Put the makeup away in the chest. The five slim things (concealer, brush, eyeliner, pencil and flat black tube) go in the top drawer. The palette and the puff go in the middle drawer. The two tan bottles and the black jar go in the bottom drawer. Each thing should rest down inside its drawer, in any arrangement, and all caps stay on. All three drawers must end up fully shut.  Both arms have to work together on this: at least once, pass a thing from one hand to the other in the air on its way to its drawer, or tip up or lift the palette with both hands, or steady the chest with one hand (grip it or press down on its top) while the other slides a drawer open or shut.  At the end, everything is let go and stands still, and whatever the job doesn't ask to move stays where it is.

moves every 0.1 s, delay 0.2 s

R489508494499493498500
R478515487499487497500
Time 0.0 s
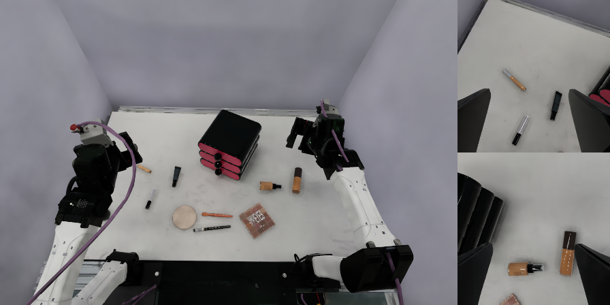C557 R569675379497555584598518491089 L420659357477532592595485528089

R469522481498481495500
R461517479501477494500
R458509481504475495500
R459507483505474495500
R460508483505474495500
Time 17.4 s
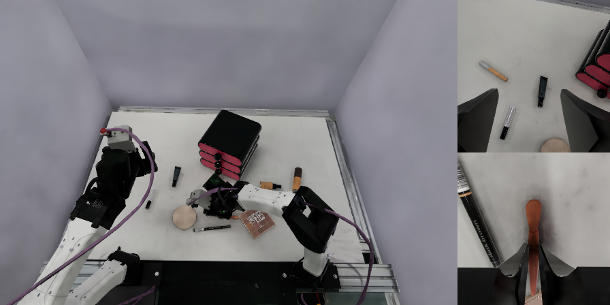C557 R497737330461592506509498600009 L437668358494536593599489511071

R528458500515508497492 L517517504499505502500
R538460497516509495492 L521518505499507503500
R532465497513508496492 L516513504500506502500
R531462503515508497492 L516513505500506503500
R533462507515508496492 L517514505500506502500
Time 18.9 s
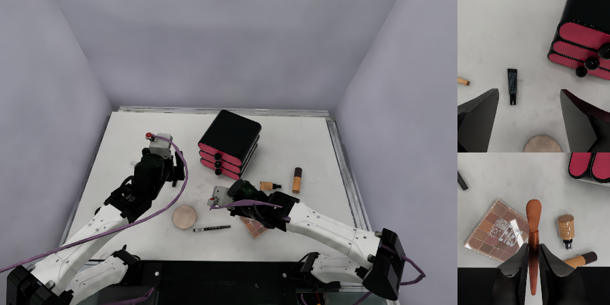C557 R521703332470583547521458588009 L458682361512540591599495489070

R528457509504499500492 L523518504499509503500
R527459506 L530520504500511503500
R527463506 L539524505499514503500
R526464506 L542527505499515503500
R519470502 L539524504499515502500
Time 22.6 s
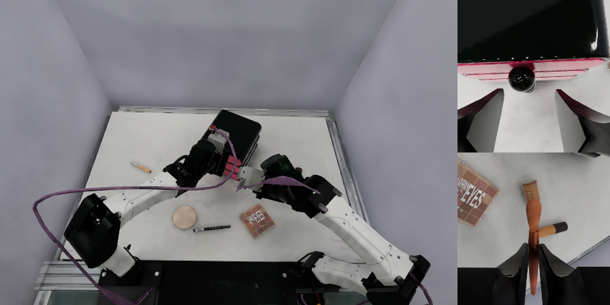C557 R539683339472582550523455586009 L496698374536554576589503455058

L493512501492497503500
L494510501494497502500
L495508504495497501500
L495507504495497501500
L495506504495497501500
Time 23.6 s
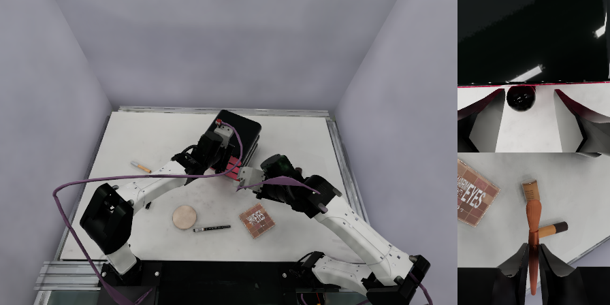C557 R539684338472582550522455586009 L498701378533561572589504455056

L492506499496497501500
L492506499496497501500
L493505499496497501500
L493505499497498501500
L496504499
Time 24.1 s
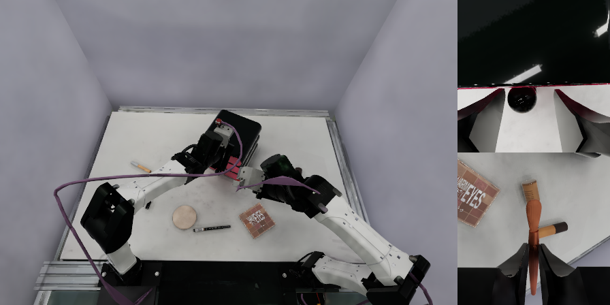C557 R539684339472582550523455586009 L497702378533562571590503456056

L497503498
L499502499
hold
hold
hold
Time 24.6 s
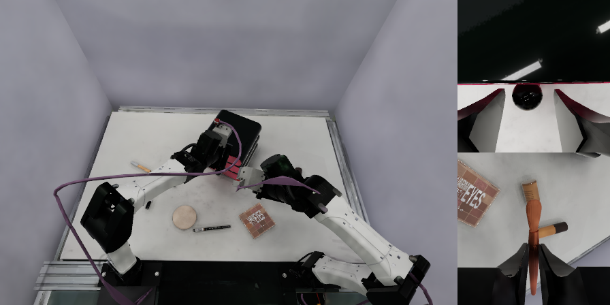C557 R539684339472582550523455586009 L496702378531564570590503457056

L500501500500500500460
L500501500500500500460
L500500500500500500460
L501500500500500500473
L501500500500500500472
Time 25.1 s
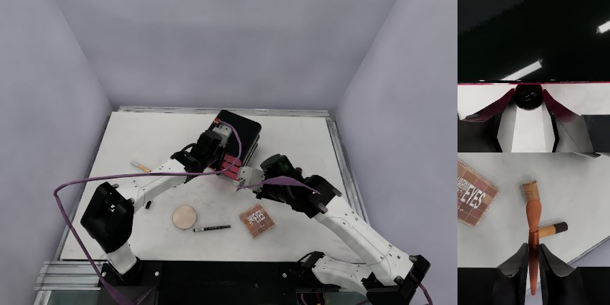C557 R539684339472582550523455586009 L496702378531564570590503457028

L500501500500500500472
L500501499
L500500498
L494501486
L489501475
L483501464
L478502457
L478502456
L479502457
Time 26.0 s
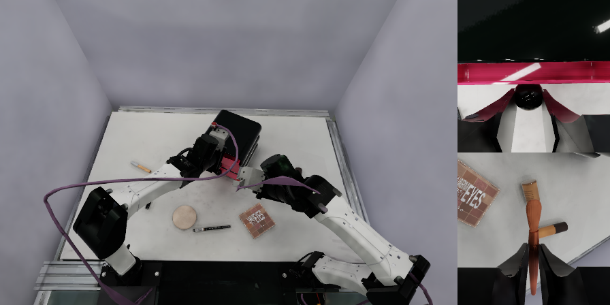C557 R539684339472582550523455586009 L493702373532564570590503457028

L479501458
L481502461
L485502469
L487501473
L488501476
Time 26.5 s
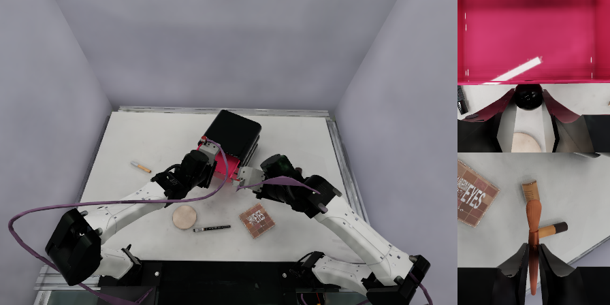C557 R539684339472582550523455586009 L486702359532564570590502457028

L489501477
L489501478
L491501481
L493501486
L493501487
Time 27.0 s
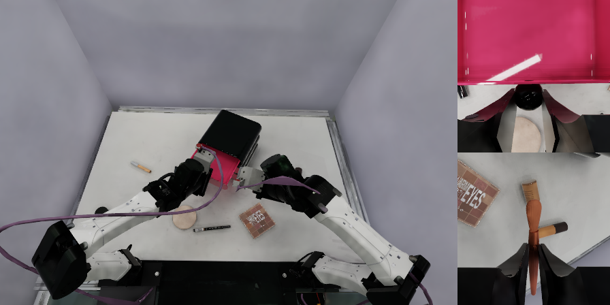C557 R539684339472582550523455586009 L483702352532564570590502457028

L493501487
L493501485
L493501486
L494501488
L495501491501500500524
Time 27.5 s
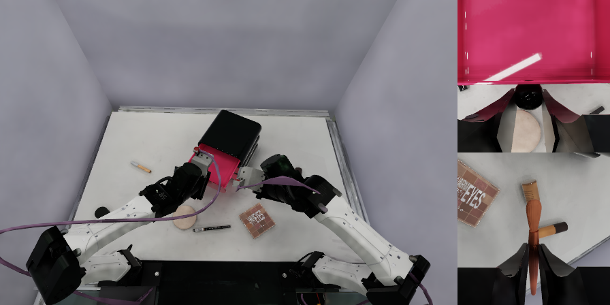C557 R539684339472582550523455586009 L482702349532564570590502457028

L496501492501500500524
L496501493501500500523
L496502494
L496504494
L497504495
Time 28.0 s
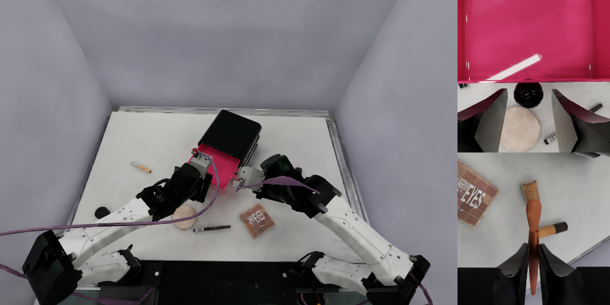C557 R539684339472582550523455586009 L481702348532563570590502457051

L498502498
L498500500
L498500501
L498499501
L499500501
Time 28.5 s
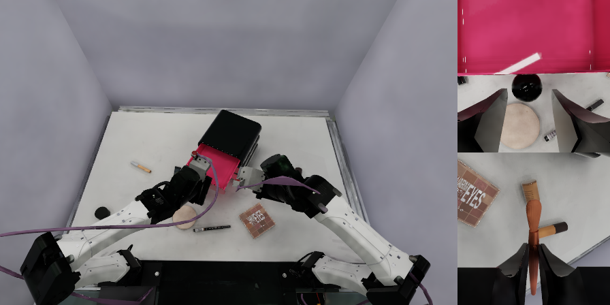C557 R539684339472582550523455586009 L481703346532564570590502456051

hold
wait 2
L495489491499503501500
L490479482499506502500
L489475479498507502500
L492478472497515503500
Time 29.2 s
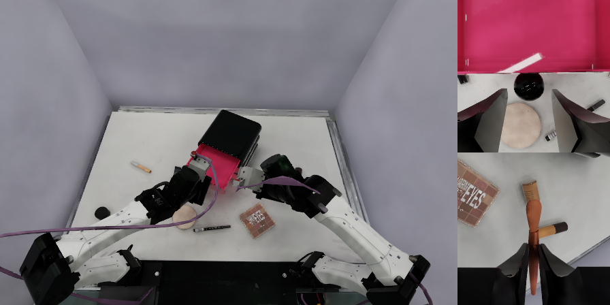C557 R539684339472582550523455586009 L479702345531564570590503457051

L497485467496521505500
L503503463494527507500
L508515462494530507500
R493498512 L513528463494532508500
R486497523 L513540463493532509500
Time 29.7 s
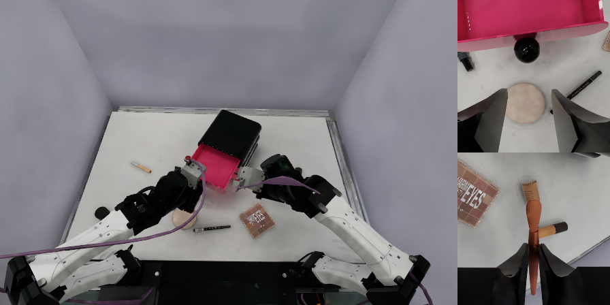C557 R539684339472582550523455586009 L476696336539566565583505445051

R476496532500499501492 L515542465493532509494
R469490537502498503492 L518538468494532507494
R464487534504498504492 L523536473495532505493
R462488532504498504492 L525536476495532504500
R460491529504498504492 L529536482495532503500
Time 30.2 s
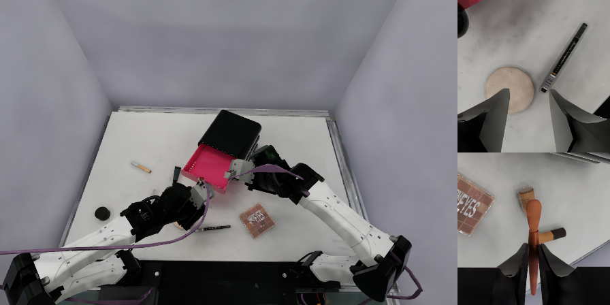C557 R533687347476584548522457588009 L478710324549575544560507421046

R459493527503498504492 L532534486495533502500
R456494524503498504492 L533527492496530501500
R455493524504498504492 L531521495497526500500
R455494523504499504492 L528511497498522498500
R456494523504500503492 L527502500499518496500
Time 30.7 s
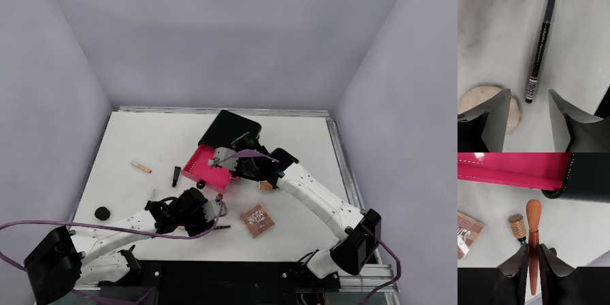C557 R520689358474584547520457588009 L485726318551583521533504406044

R457494522503500503492 L526495503500515494500
R457495522503501503492 L525492503500513494500
R458496521503501503492 L520492502500510494500
R459497520503501503492 L517492501500508495500
R459498518502501502492 L515491500499506495500
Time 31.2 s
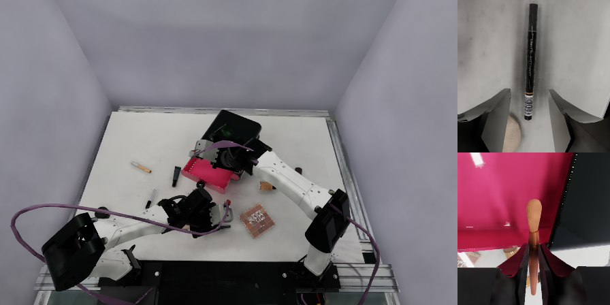C557 R505691367473584547520457588009 L488731318552585512519503402044

R462499516 L514491500499506495500
R472497510 L514491500499505495500
R482501504 L514491500499505495500
R489503500 L512492500499504496500
R493505498 L508495500499503497500
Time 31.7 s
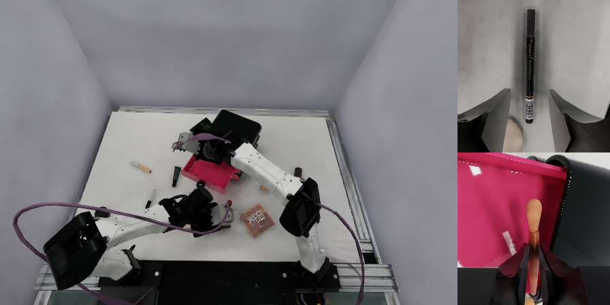C557 R491694376471582549521455587009 L490731318553584511516503401044

R495507497 L504498499
R496508496
R497509495
R497504496
R496497497503500503492
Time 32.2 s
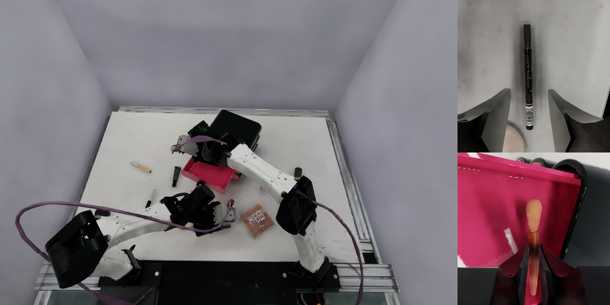C557 R490700376473584547520457588009 L493729318556582508513501401044

R496493497504500504492
R497491497504500504492
R497489496504500504492
R497490496503500503492
R497490496502500502514
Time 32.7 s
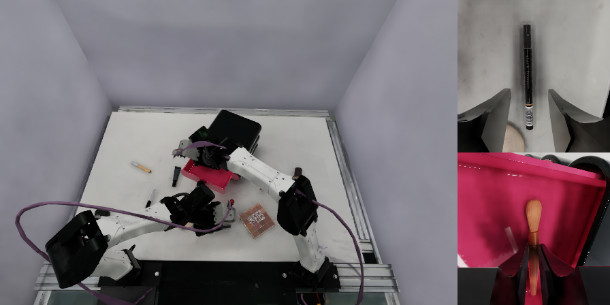C557 R491705375474584548520456588009 L493729318557582508513501401044

R497490495502499502514
R497490495501499502513
R497493492
R497493492
R497493492
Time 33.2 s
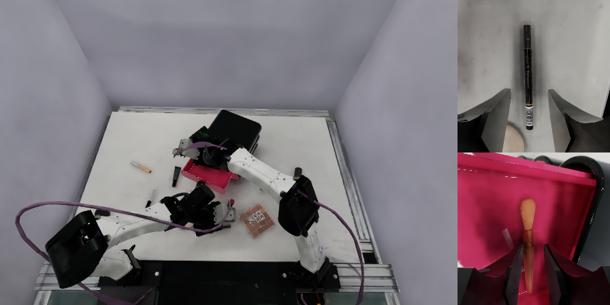C557 R491704377474582551522454586021 L493729318557582508513501401044

R497493492
R498494493
R500494496
R502495500
R503497502
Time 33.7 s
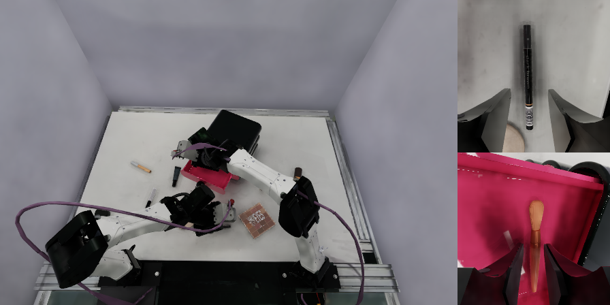C557 R489703374471583549520456587021 L493729318557582508513501401044

R502499503
R502499503
R502499503
R501499503
R501499503
R501499503
R501499503
R501499503
R500499502
hold
hold
R500499502
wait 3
L503508501
L505514502
L507518503
L507513503
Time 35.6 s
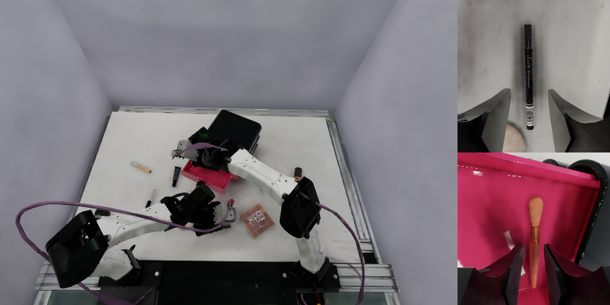C557 R490702374471582549520455587021 L493729318556582508513501401044

L505511501
L503510500
L502513499
L499514497
L498516495
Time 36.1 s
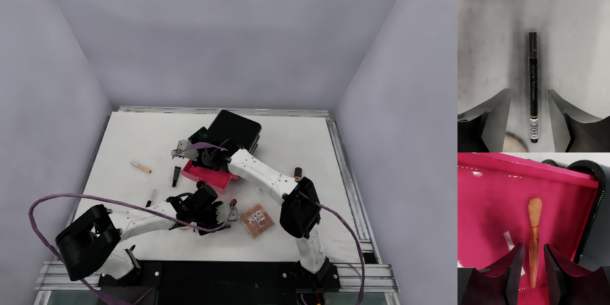C557 R490702374471582549520455587021 L495733320557582509513502401044

L496517494
L495516493
L494515493
L494514493
L495512493
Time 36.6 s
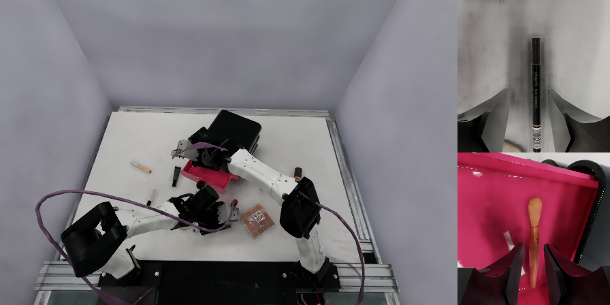C557 R490702374471582549520455587021 L496735320557582509513502401044

L494512493
L494511493
L494511493
L493511492
L494509493
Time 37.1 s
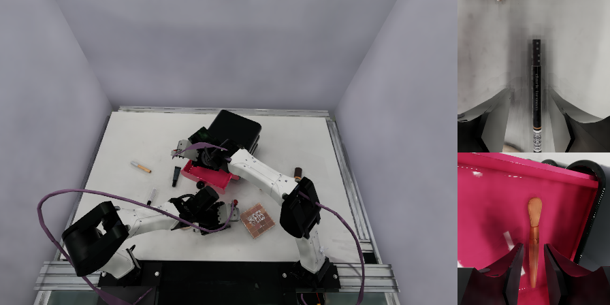C557 R490702374471582549520455587021 L496736320558581510513503401044

L496505496
hold
L499503499
L499505499
L499505499
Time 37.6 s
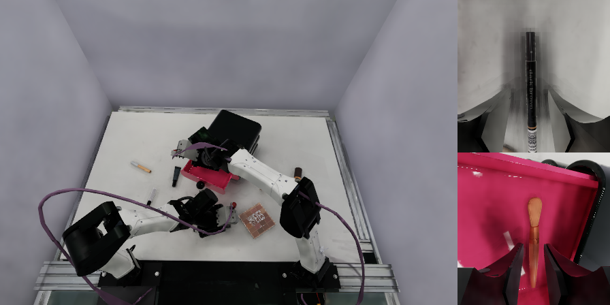C557 R490702374471582549520455587021 L495738319557582509513502401044

L498505499
L497505498
L497505498
L497505497
L496505497
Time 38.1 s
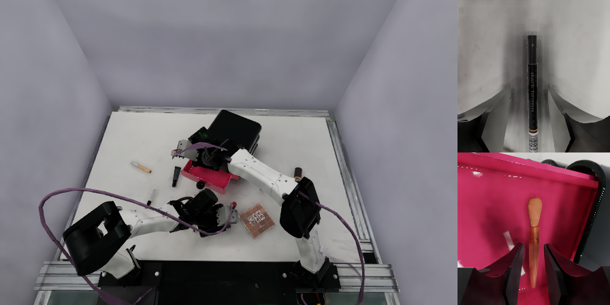C557 R490702374471582549520455587021 L496738319558581509513502401044

L496505497
L496505498
L496505498499500502460
L497505498499500502460
L496505497499500502468
L494505498499500503491
L494505498499500503491
L494505498499500503491
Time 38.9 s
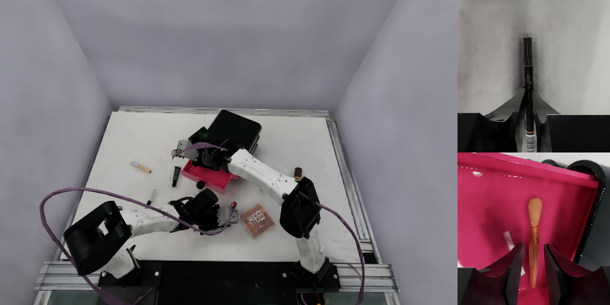C557 R490702374471582549520455587021 L496738319559581509514502401010

L494505497499500503491
L494505497499500503491
L494505498499500503491
L494505498499500503491
L494505497499500503491
L494505497499500503491
L494505497499500503491
L494505497499500503491
R506488495 L494505497499500503491
R513475489 L494505497499500503491
R519463484 L494505497499500503491
R519463484 L494505497499500503491
R526455484 L494505497499500503491
R532453484 L494505497499500503491
R534459485 L494505497499500503491
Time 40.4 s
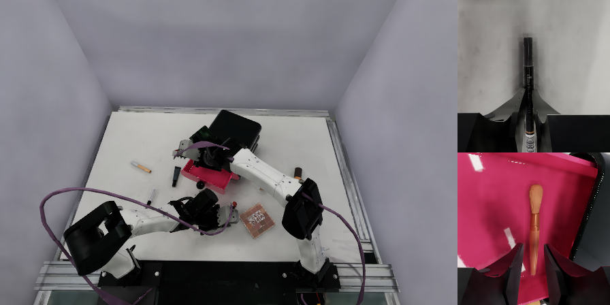C557 R492698372472583548520456588021 L496738319559580509514502401010

R541468485500501501500 L494505497499500503491
R546479484499501500500 L494505497499500503491
R546493484497505501507 L493490498499500503491
R542500486497509503507 L493475499499500503491
R537504488497512505505 L492460500499500503491
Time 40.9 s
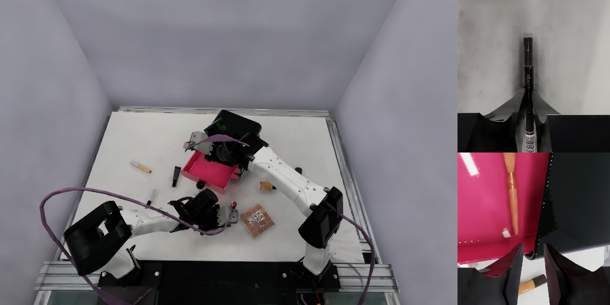C557 R506685369472580552526454585023 L496738319559580509514502401010

R524504490498509505500 L495460502
R522504493499511506506 L501449507
R522503495500513508506 L502444509503501498491
R528506495500515509500 L501438509503501498491
R524503495500513507500 L501446509503501497491
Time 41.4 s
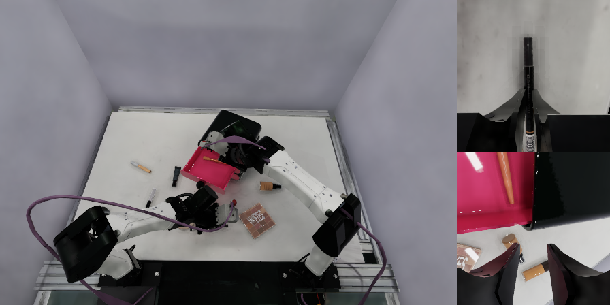C557 R515688367476582553536457583031 L494731318554584507513499401010

R523503497501513508506 L499445508503501497491
R521505497501514508506 L497447506
R527511497501516508500 L497439507
R522507497501514506500 L500445507502501496491
R523506498502514507506 L498444508502501496491
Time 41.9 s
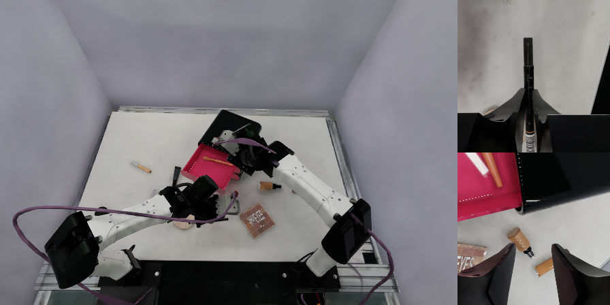C557 R524692367479581555552462577038 L494717320553584507513500401010

R522506499502515507506 L496445508501502497491
R527511497501517508500 L496439511501503497491
R522508498501514506500 L499448509501503496491
R524510498502515507506 L497456512499505497491
R525512498502517508506 L494462515498506498491
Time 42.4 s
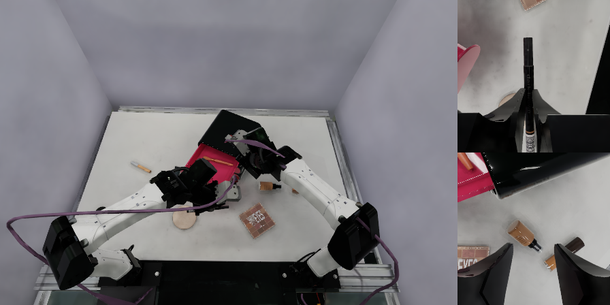C557 R533697367484580557567466567044 L494700325555583511515503401010

R527512498502517508500 L496461518498507498491
R532515499502520509506 L497461525500508496491
R534517500502522510506 L497466527500510495491
R538521499501525511510 L497474532499510495491
R540522499501527511506 L497480536499510495491
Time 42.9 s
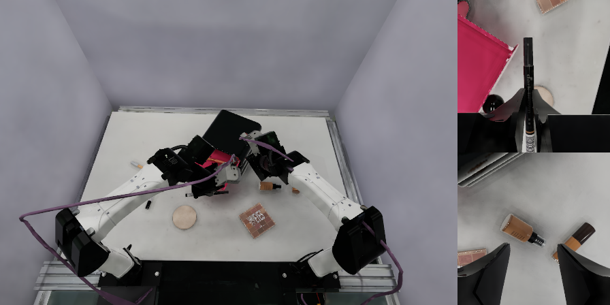C557 R542703367489580559581472552053 L493690335554584508512502401010

R539522500502527512509 L499485535500511495491
R539522499502527512506 L501487534500511495491
R539521500502527512505 L503492532501511494491
R538521500502527512500 L506496531501511494491
R536521500502526512500 L507505524501511494491
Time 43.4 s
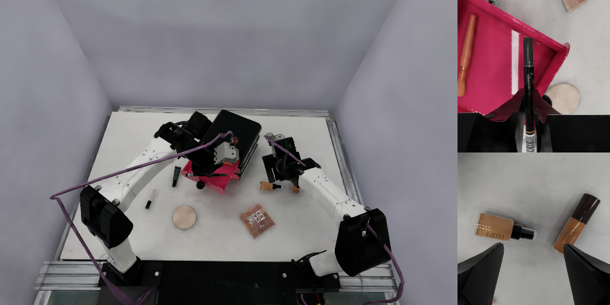C557 R560714367502581559597484519065 L492691354554584503505500400010

R532522499502524511500 L509507519501510493491
R523518498501518509500 L508502512501508493491
R514516498501513508500 L509499509503507492491
R508515497500509506500 L509498509504506492491
R507516495499507505500 L509498508504505492491
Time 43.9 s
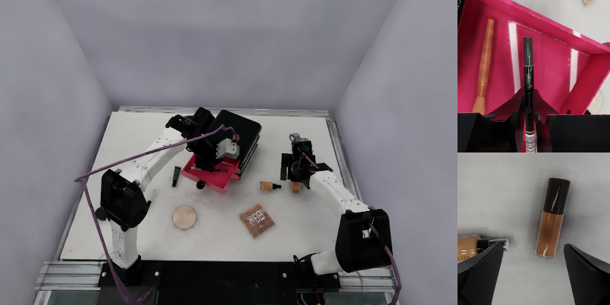C557 R573719368511580559599493492065 L493699360553585496497497400010

R506516494498505504500 L507501506502505493491
R505514493498504504500 L506503504501504493491
R503513493498503503500 L505499503501503493491
R503513493497503503500 L504496502501503494491
R504514493497503503500 L504494502501503494491
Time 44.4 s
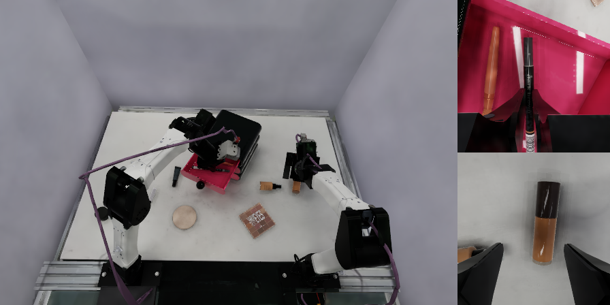C557 R576721369513579560599497483065 L494704362555584496493499400010

R506515492497504504500 L504495502501503494491
R506514493497504504500 L504496501500502494491
R505514492498504504500 L503497501500502495491
R502513492497503503500 L502496500499502496514
R499512492498501502500 L501496499499502496512
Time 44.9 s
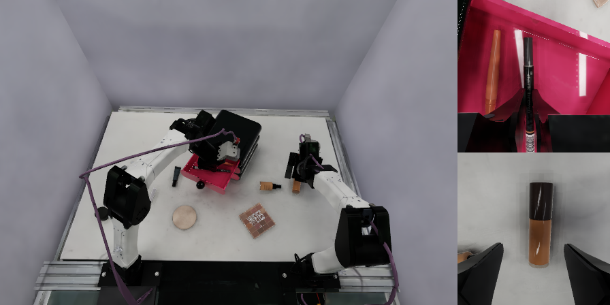C557 R578722369514580559598499478065 L495705363556582496492501400010

R498511492498500502500 L500496499499501497511
R498510492 L500494499499501497500
R498510492497500501500 L500494499499501497500
R498510492497500501500 L500495499499501497500
R499508493 L500495499499501497500
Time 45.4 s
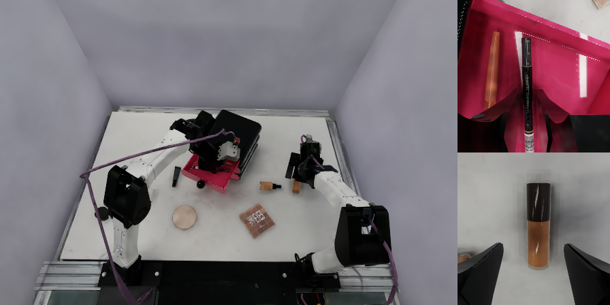C557 R579723369514580559597500477065 L495705363557582495491501400021

R499506494 L500495498
R499503497 L501495497
L501496497
L501497498
L501497499
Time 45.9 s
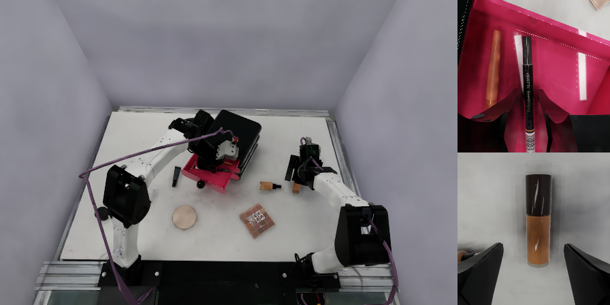C557 R579725367513581557597500476065 L495705363559581494490500400021

L501497500
L501497500
L500497501
L500497501
L500497501
L501497501
L501497501
L500497501
L500497501
L500497501
L500497501
L500497501
L500497501
L500497501
L500497501
L500497501
L500498501
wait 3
